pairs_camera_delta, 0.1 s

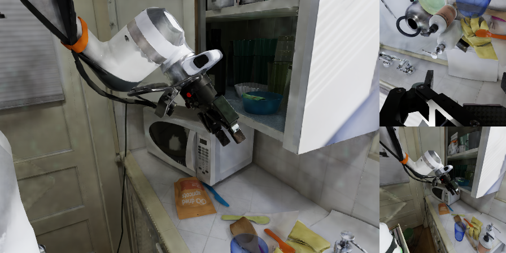R 101 39 562, 57 82 -1, -19 14 97, 88. Camera 605, -2 -93 -36

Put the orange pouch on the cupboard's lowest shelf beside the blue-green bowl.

position x=+31 y=+27 z=+75 rotation rx=+1.9 ry=-0.5 rz=-7.2
